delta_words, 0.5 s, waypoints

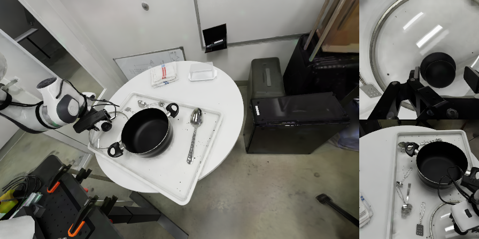R -580 532 406, -12 99 6, -83 -7 -55, 70. Camera 604, -22 80 56, 97 26 0

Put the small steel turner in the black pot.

R right 29 up 56 away 17 tipnear 1 ccw 4 tipright 2 close 40
